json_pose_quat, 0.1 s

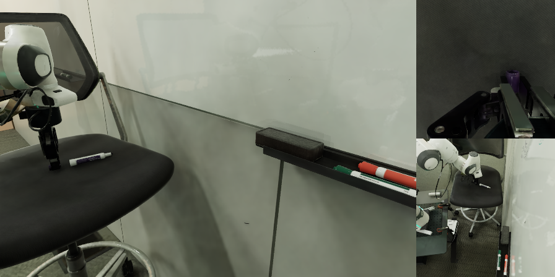R 471 360 -7, 0 0 -100, 47 88 0, 17. Camera 155 -373 336, 76 54 -37, 58 -82 -1
{"arm": {"position": [0.471, 0.360, -0.007], "rotation": [0.002, -0.240, -0.971, 0.001], "gripper": 0.017}}

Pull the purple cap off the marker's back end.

{"arm": {"position": [0.470, 0.361, -0.002], "gripper": 0.001}}
